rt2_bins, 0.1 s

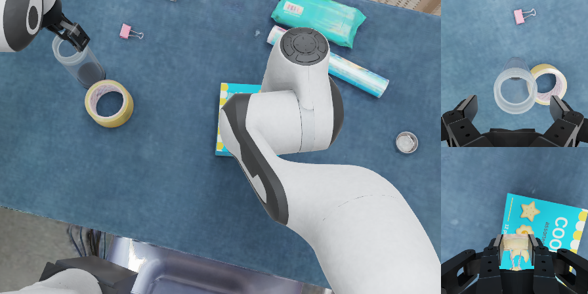R 511 -22 128, -9 -1 -100, -48 88 3, 29. L 495 424 226, -1 0 -100, -17 -99 0, 85. Camera 243 -6 1086, 18 7 -98, 36 -93 0

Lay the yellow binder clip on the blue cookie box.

0 131 130 128 128 128 128 254 128 128 128 128 128 128 0
